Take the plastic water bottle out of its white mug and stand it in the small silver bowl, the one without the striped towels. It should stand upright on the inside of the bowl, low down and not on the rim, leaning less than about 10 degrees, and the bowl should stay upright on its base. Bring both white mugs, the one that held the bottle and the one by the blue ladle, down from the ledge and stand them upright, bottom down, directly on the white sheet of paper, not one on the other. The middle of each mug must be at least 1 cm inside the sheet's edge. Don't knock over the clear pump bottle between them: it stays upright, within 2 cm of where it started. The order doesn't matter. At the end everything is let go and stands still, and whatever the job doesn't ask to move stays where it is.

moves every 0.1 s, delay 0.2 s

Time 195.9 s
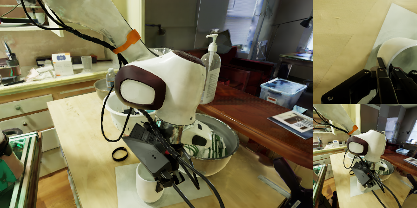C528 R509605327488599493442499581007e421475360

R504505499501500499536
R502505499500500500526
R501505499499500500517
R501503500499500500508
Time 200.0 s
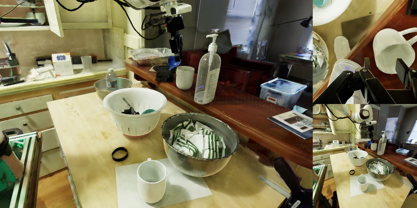C528 R533548446523597494531498595045e414479385

R499496495498503502500
R498498494498503502500
R499499496498503501500
R500502497
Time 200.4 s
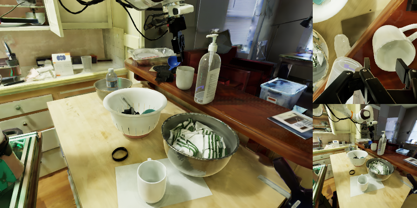C528 R534548445523597493532499595045e416480387

R501503499
R501502499
hold
hold
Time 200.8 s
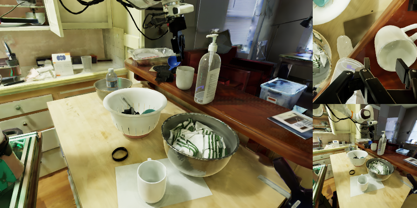C528 R533548445522597492534500594045e416481387

R500498499
R499499499
hold
hold
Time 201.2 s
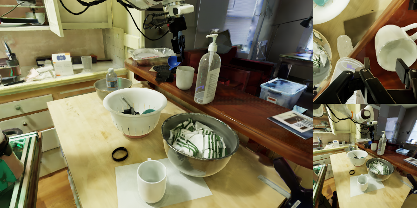C528 R534548445522597492534500594045e416481387

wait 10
R501508498
R502515498
R506528497
R510539498
R514545499
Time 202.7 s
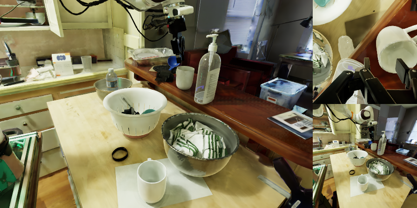C528 R533550444521597491534502594045e416481388

R517547499
R516539500
R515530501503499499500
R512517502503499499500
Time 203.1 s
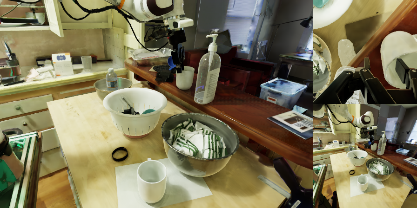C528 R535561443521597489534503594045e418482389

R510509504504499499500
R508504505504499499500
R507502506504499499500
R506503506504499499460
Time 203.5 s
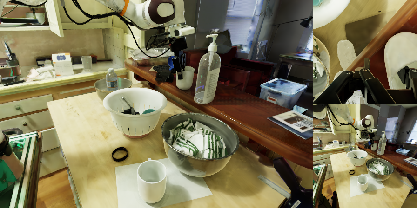C528 R536567441521597489534504594045e419484390

R506503505504499500460
R505503504503499500460
R504503503502499500468
R503502502501498500478
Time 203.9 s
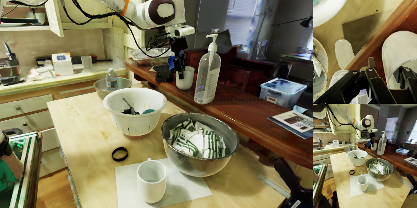C528 R537567442522597490535501594027e419484390

R501502501500498500488
R501501501500499500493
R501501501500499500493
R501501501500499500493
